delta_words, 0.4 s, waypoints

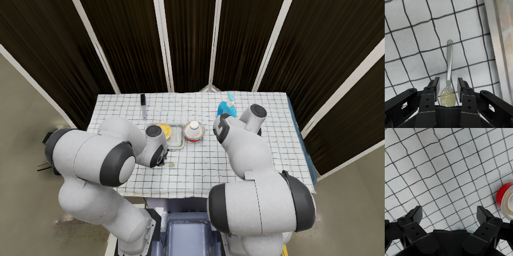R 205 951 484, -14 99 8, -88 -16 45, 85. L -169 1073 437, 0 100 -1, 32 0 95, 29. Camera 1114, 0 85 52, 100 0 0

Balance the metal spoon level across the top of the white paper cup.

R right 0 tipaway 0 open 1 L left 1 down 18 away 1 tipaway 0 open 1
